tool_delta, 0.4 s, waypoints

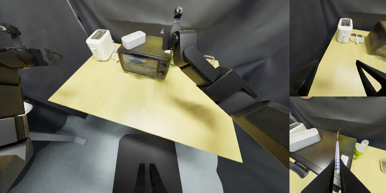R 122 231 471, -11 45 88, 99 2 11, 11. L -472 253 378, 1 50 87, 100 0 -1, 100. Base. Camera 500, 0 87 50, 100 0 0

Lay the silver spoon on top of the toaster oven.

R474500527497500500493 L500500500500500500501 B500500501
